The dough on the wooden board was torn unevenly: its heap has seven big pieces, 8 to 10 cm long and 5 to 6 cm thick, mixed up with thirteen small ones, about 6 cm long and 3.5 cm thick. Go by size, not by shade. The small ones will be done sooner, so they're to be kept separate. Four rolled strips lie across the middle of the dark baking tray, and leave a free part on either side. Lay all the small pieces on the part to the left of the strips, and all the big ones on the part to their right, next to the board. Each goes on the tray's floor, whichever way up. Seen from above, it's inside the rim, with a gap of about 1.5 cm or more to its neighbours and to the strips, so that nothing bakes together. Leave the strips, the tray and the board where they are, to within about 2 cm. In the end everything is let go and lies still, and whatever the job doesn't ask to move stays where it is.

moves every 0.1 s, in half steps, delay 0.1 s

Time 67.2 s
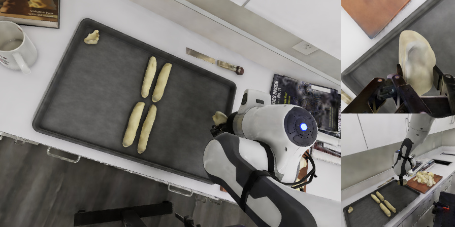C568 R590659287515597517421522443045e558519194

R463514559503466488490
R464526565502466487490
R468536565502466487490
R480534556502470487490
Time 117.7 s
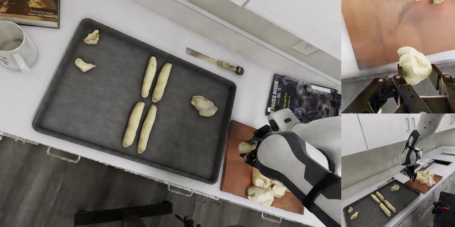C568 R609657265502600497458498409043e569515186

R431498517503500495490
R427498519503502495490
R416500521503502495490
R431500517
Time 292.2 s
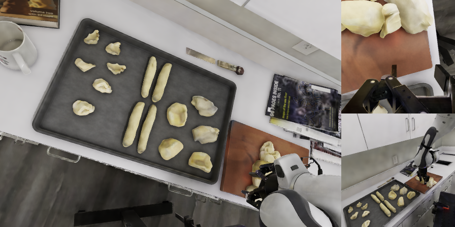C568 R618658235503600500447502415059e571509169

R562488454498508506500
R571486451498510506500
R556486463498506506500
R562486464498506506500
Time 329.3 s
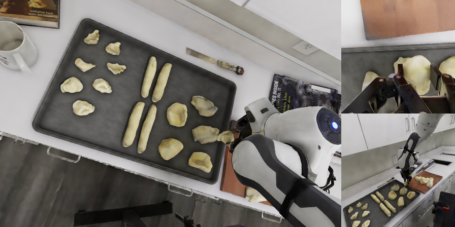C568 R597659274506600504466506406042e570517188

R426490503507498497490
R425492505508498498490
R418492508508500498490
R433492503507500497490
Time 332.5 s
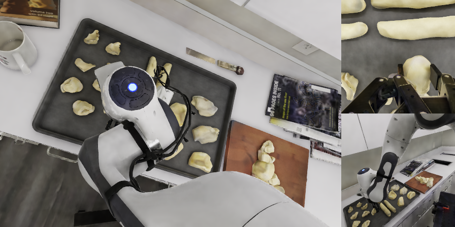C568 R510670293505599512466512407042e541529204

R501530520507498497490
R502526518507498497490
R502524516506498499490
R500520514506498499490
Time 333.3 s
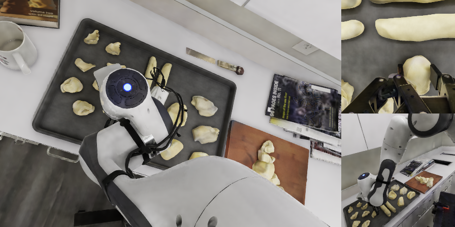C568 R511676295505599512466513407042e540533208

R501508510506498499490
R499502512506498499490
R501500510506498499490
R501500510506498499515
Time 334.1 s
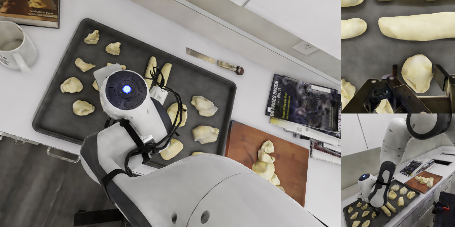C568 R510677297505599514467515407057e539534209

hold
hold
hold
hold
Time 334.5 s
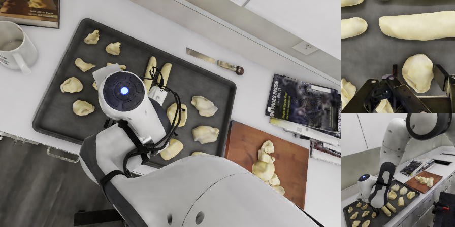C568 R511678296506599514467515407057e539534208

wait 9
R499484497
R499468494
R502438489499502502500
R505410482499504502500
R532408471498518503500
R557414461496530502500
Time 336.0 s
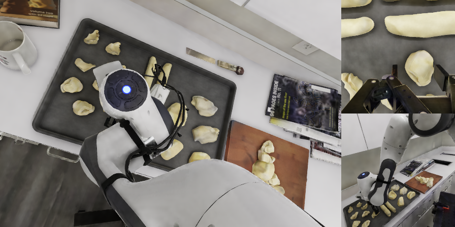C568 R511670298506598517465518408057e540530205

R564436458493532503500
R578456458493536503511
R584472460495542504511
R571482466495536504509
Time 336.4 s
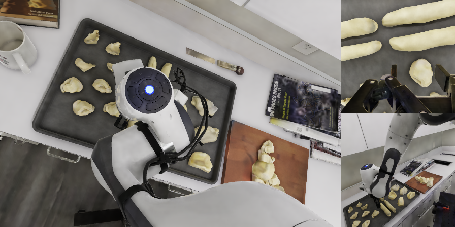C568 R522662294507598516449517416068e543524199

R574486468495538504500
R576486469497542505500
R563486474497536505500
R570486474498538506500
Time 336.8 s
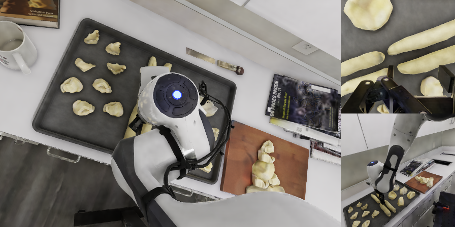C568 R533662291509599513433516427068e546521197

R574484475499542504500
R562486479499536504500
R568486478501538506500
R572486476501542506500
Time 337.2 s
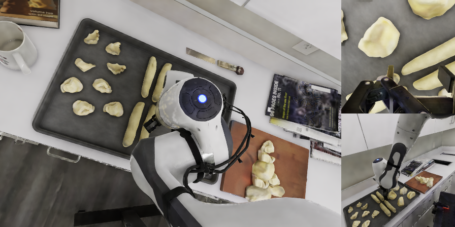C568 R544661289511599512421516441068e548520195

R559488479501536506500
R567486479501538506500
R572486478503542507500
R560488482501536506500
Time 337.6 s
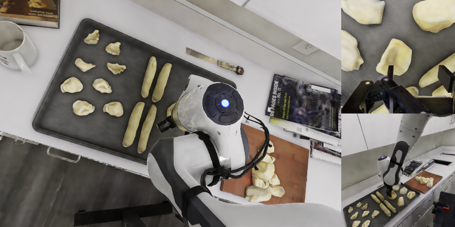C568 R556660287512599510410515458068e550519194

R567488479502538504500
R571488480504542505500
R557488483504534505500
R565488481504536505500
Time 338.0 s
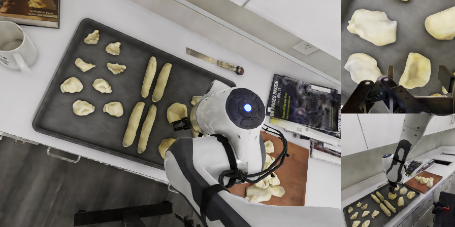C568 R567660285514599509404516476068e552518193

R571488480504542505500
R560488482502536504500
R565488481504538505500
R570488482504540505500
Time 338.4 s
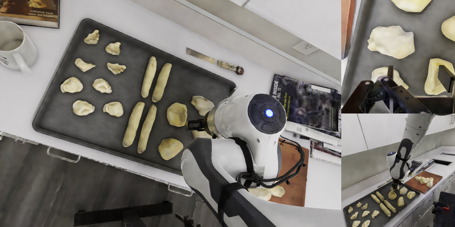C568 R578659282515598508401516495068e555517192

R559490484504534505500
R566488484504538505500
R572488483504542505500
R558490486504534505500
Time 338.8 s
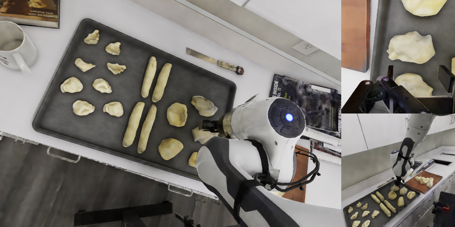C568 R589658280516598507402515515068e557517191

R565490486504536505500
R570490484505542503500
R558490488505536503500
R567492489505538503500
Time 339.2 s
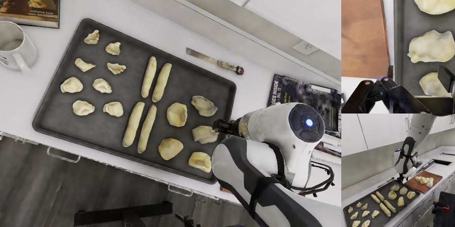C568 R600657277518598506407515533068e559517191

R572492490505540503500
R561494495505534503500
R570494496503536502500
R578494499505540503500
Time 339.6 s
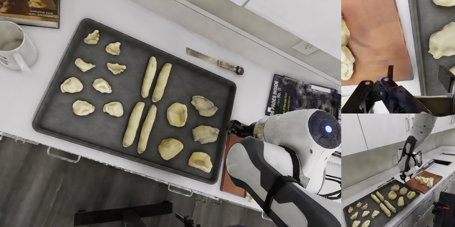C568 R610656274518598506415513550068e561517191

R567498501503534502500
R575500499503538502500
R580502498503542502500
R567504501502536501500
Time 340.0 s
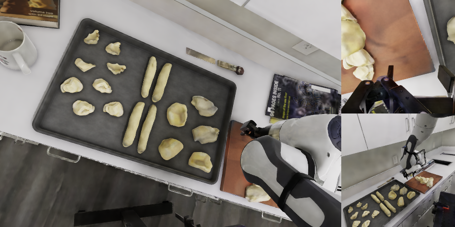C568 R621655272519598506426511566068e563518191

R575504499502538501500
R580504498502540501500
R567504501502534501500
R569502500501534503500
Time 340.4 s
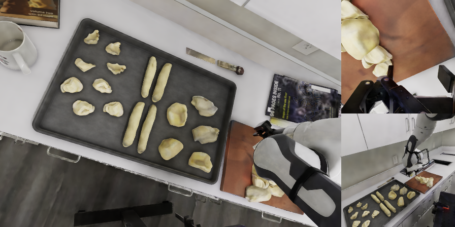C568 R632655270522597505440509579068e565519193

R565502500501534503500
R562502500501532503500
R549504502501526503500
R541506503499522504500
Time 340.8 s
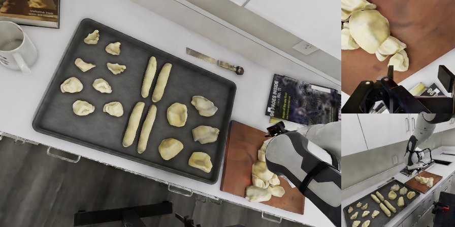C568 R641654269523597504453507588068e566521195

R533506505499520504500
R530506506499516504500
R527504506499514504500
R526504505497512505500
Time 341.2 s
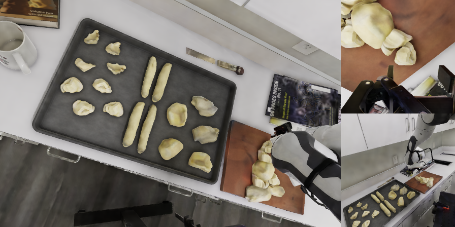C568 R646654268524597504461506592068e567522196

R523504506497512505500
R523504506497512505500
R520506506499512504500
R516506506498508503500
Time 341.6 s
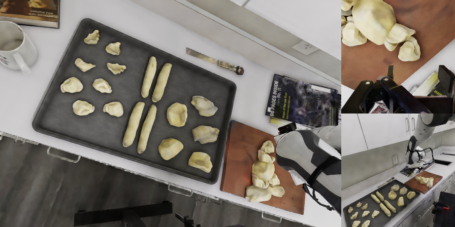C568 R649654268524597503466505594068e568522197

R510506507497506505500
R506506509497504505500
R503506509497502505500
R502506508497502505500
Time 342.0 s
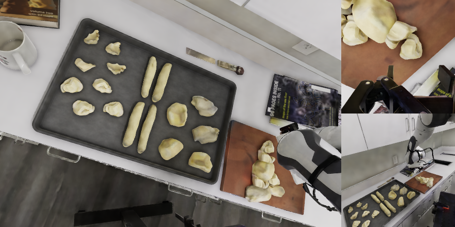C568 R650654268525597503467505594068e568523197

R502506508497502505500
R503504507
R503504507
R502502504
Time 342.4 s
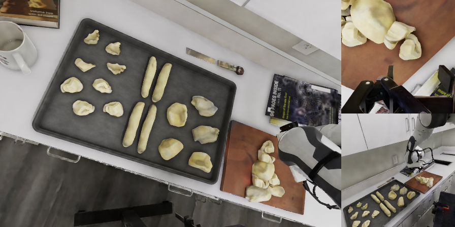C568 R650654268523597501469506595068e568524198

hold
hold
hold
hold
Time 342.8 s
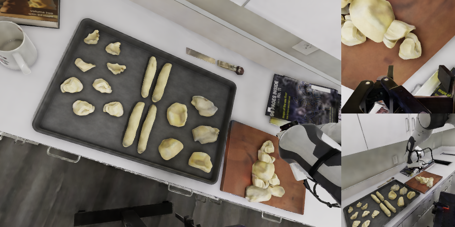C568 R651655269523597501468506595068e569524199

hold
hold
hold
hold
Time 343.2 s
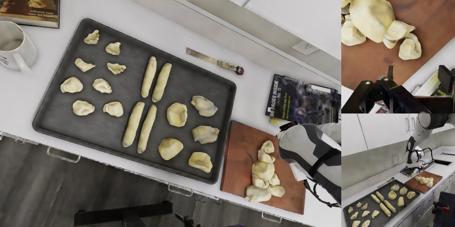C568 R651655269523597501468506594068e569524199

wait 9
R498502496
R498502496
R499508494502492508500
R499514490503484517500
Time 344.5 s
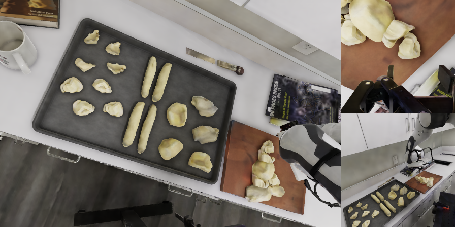C568 R650655269522598502467506594068e570524198

R503522488504478522500
R509524487506476523500
R512540493504480519500
R511556502503484514500
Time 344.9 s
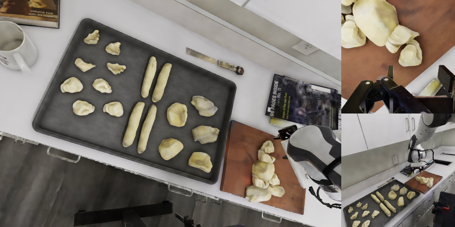C568 R651658266510599507456498590068e576525197

R508568510502490508500
R507578514499496504500
R513578516
R519572518
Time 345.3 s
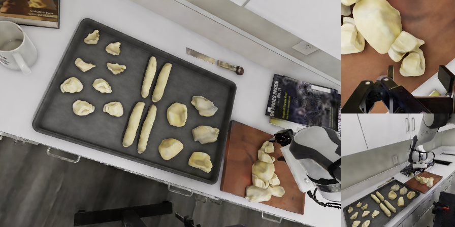C568 R649666266504600508453495588068e580527198

R522558517
R522546514
R522534514
R520524513
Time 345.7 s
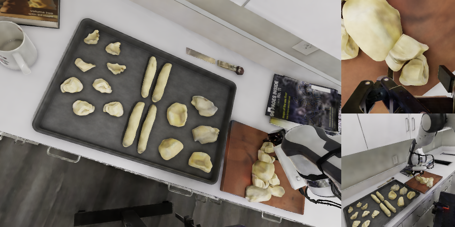C568 R650671267504600507453495588068e582531201

R519520511
R518518509
R516518508
R516518508
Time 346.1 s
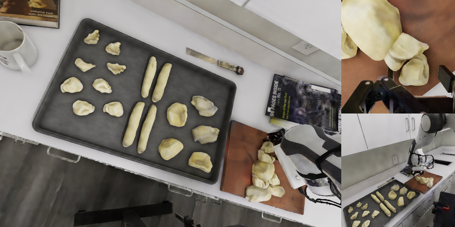C568 R650672267504600508453495588068e583532201

R514518507501500496460
R511514505499500497460
R508508503499500497460
R503502502501500498460
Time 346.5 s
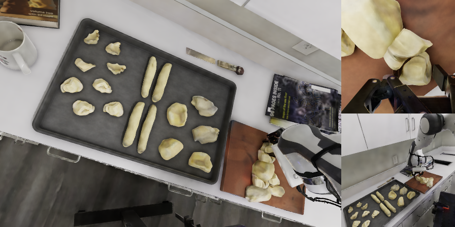C568 R652674268506600508453496588045e583533203

R500496500500500500460
R499496497500500500460
R499496497500500500460
R499496497500500500460
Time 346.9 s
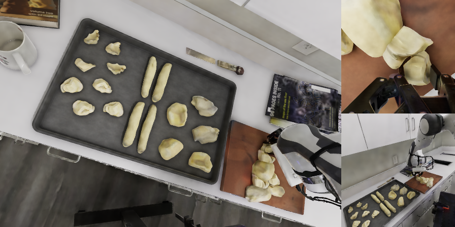C568 R652674268506599508453496588040e583534203

R499496497
R499496497
R499496497
R499496497
R498484496
R496470495
R494444494
R489420491
R481398482
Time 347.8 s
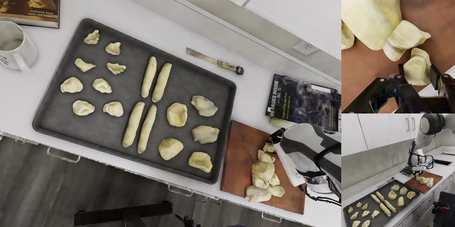C568 R654669269507599510453495588040e582531201

R472384477
R470412473495500504490
R470446473493502503490
R473480475493504503490
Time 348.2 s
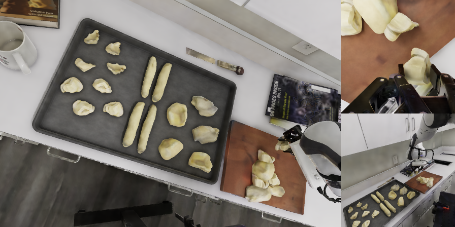C568 R653655269507599511451494587040e579525196

R477498477492504502490
R482504481492504502490
R485502483493504500490
R487498487494504501490
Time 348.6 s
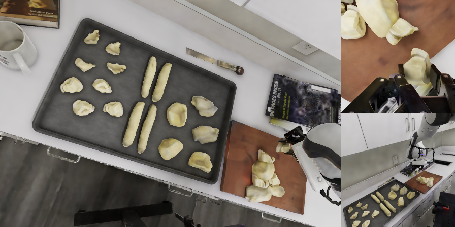C568 R652655268507599509452495587040e578523194

R491496492
R495494497
R498494499
hold
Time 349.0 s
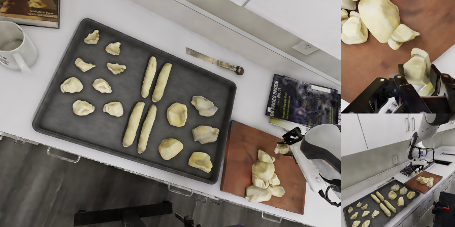C568 R651655267506600507453496588040e577523194

hold
hold
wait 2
R473504511500494500490
R445504521501488498490
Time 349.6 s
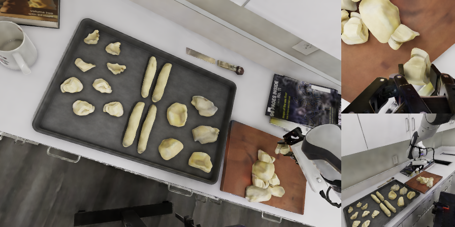C568 R650655266506600507453497588040e576523194

R432504527501486498490
R418502532503482499490
R416500533504482498490
R415500534505482496490
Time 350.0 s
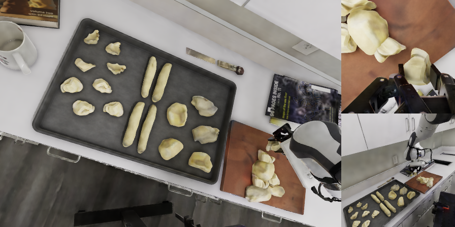C568 R638656270505600506445497584040e573522194

R435500526505486496490
R433502528507486497490
R431502528507484497490
R421502532505482496490
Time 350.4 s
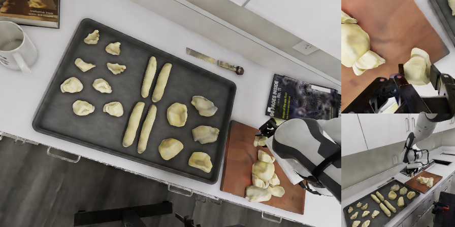C568 R627656274504600507439497579040e569520193

R436500527505484496490
R431500531505486496490
R430500533507484497490
R421502536507482497490
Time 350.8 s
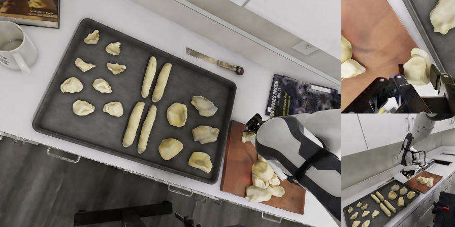C568 R614657279504600508431497572040e566519193

R437502530506486499490
R434502531506486499490
R431502531505484496490
R421502536505482496490
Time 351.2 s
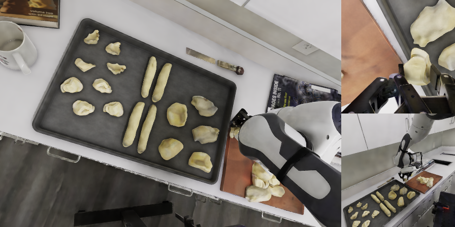C568 R604657282503600508426497567040e563519194

R434502531507486497490
R430502533507486497490
R430502533507486497490
R422502537507484497490
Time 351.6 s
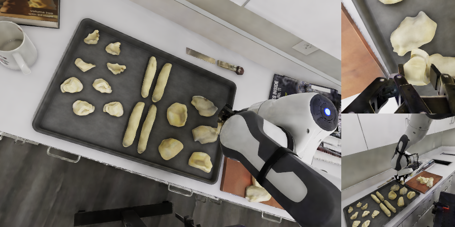C568 R593657286504600509421498561040e560519194

R436502532506486499490
R432504534506486499490
R430506537506484499490
R422506544507482497490
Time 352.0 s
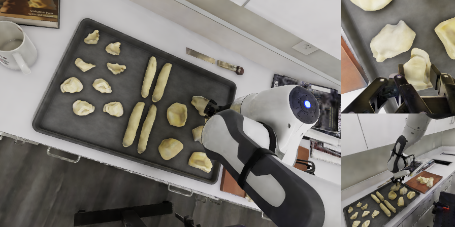C568 R581658289503600509416498554040e557519195

R436506542507486497490
R434508545507486497490
R431508550506486499490
R422510556506484499490
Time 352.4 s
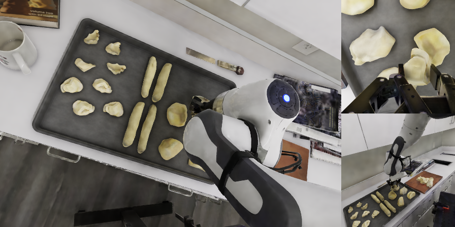C568 R570657291503599510412498547040e553519195

R437514552506486499490
R432516551504486498490
R428518553504484498490
R419518557504484498490
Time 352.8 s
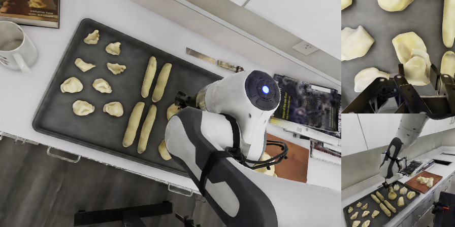C568 R559657295503599512408498539040e550520196

R432518551504486498490
R430518552503486499490
R427518552503484499490
R417518556503484499490
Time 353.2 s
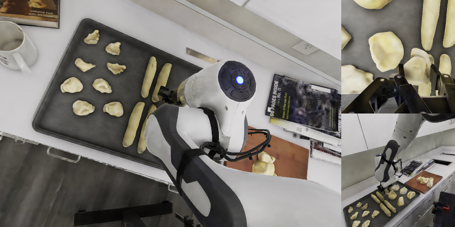C568 R547658300502599513405498531040e547522198

R432518548501486498490
R427520548501486498490
R423520550501484498490
R414520553501484498490
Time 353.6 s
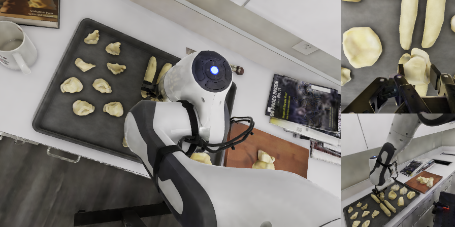C568 R536658304502599514403499523040e543525200

R430520547500486500490
R429532549500486500490
R430542552500486500490
R432546551501486498490
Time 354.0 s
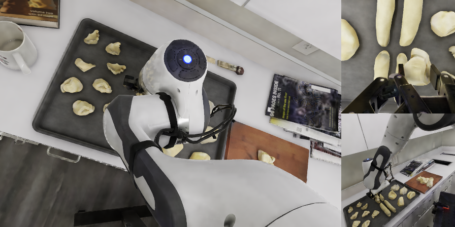C568 R525660308501599515401499516040e540528203

R441560549501488498490
R456568545500492500490
R468568541500494500490
R480556537
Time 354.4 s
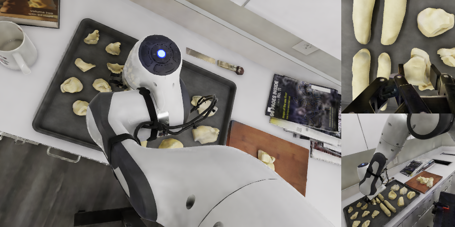C568 R518666311502599514401500511040e536534207

R486550536
R488544533
R489540531
R490538529
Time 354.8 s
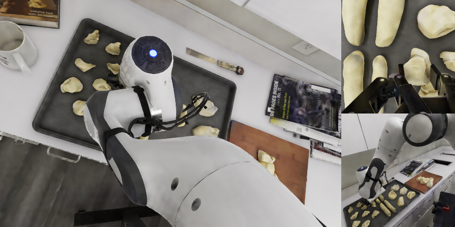C568 R518671312503599514401501510040e535538210

R490536529
R490536529
R491536528
R491536528
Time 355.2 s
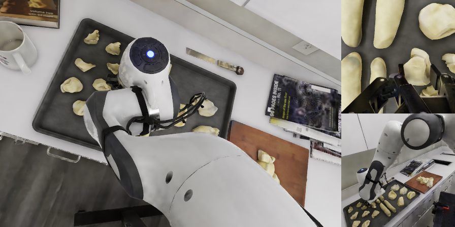C568 R518674313503599513401502510040e535540212

R491530528
R491524525
R491520525
R492516523
